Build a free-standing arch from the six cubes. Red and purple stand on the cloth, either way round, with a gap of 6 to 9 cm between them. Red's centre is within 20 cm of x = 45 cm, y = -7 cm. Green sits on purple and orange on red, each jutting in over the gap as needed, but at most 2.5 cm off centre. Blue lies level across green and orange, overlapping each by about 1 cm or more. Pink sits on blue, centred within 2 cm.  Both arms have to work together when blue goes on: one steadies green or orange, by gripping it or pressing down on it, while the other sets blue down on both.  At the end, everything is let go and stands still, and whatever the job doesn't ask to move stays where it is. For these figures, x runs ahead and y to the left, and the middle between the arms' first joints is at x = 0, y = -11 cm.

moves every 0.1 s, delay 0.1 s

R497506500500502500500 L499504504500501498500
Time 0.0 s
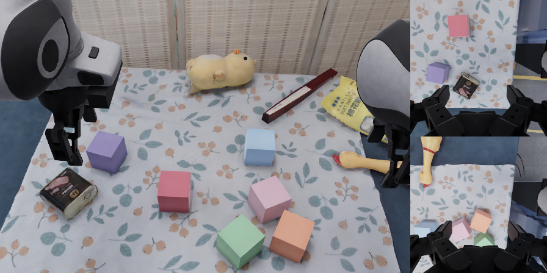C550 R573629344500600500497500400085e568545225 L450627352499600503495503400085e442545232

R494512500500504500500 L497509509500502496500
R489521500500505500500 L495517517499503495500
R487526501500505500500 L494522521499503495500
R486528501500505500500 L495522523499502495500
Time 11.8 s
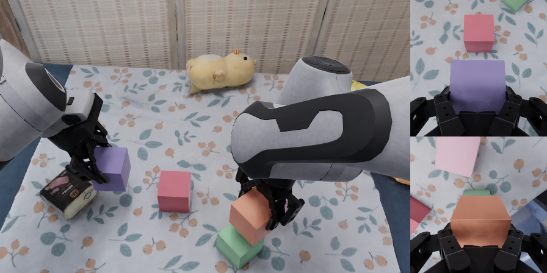C550 R525668343481597484563500422065e569537262 L449675372543590497497499400065e442539288

R469499518500510500490 L501514501
R469499519500510500490 L500511501
R469499518500510500490 L500510501
R469498518500510500490 L500509501
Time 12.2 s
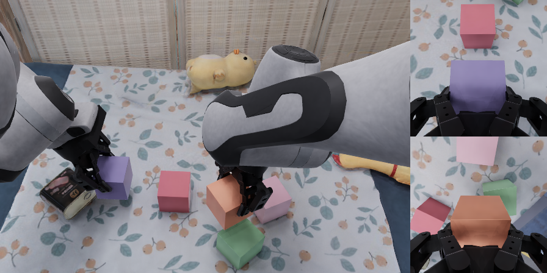C550 R513667350478597487550500414065e565538270 L449682372543590497497499400065e443541293

R469498518500510500490 L501507502
R469499518500510500490 L500507502
R469499519500510500490 L500508502
R469499518500510500490 L500508502
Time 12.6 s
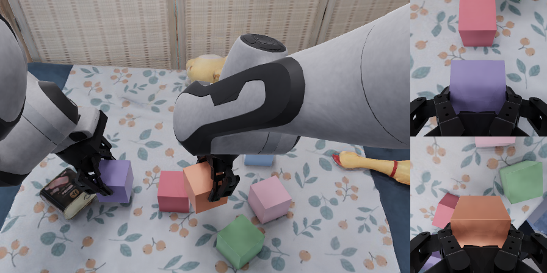C550 R500666358477597491537500407065e560539277 L449685372543590497497499400065e443542296

R472499517500510500490 L500507502
R473500516500510500490 L500507501
R478501514500510499490 L500505501
R482501512500510499490 L500502502
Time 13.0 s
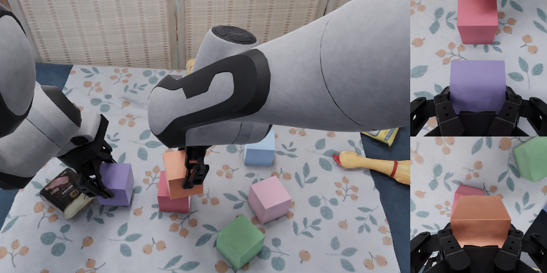C550 R489666365475597494522500402065e556541283 L449688372543590497497499400065e443543299

R486502509500509500490 L500500502
R489503507500509500490
R491504505500508500490
R491503504501506500490
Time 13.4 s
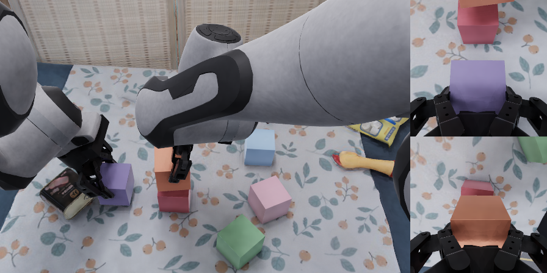C550 R484667368475597497509499400065e553543287 L449688372543590498497499400065e444543299

R493504504500505500490
R494504504500505500490
R494505505500505500490
R494506504501505500490
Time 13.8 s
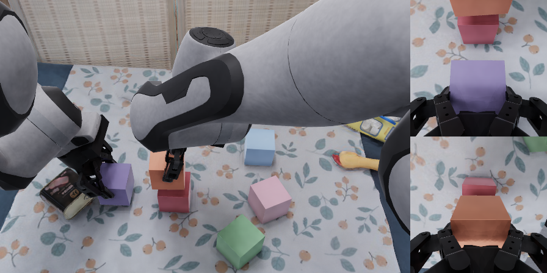C550 R481668370475597499501499400065e552544289 L449688372543590498497499400065e444543299

R496507502500504500490
R498508502
R499504501
R498501501
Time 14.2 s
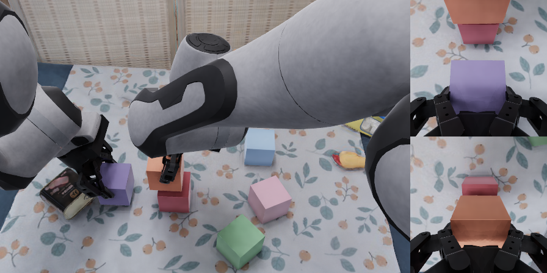C550 R480670370475597500496499400065e550545290 L449688372543590498497499400065e444543299

hold
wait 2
R499503500 L500503500
R498506499 L500505500
R498509499 L500507500501499500490
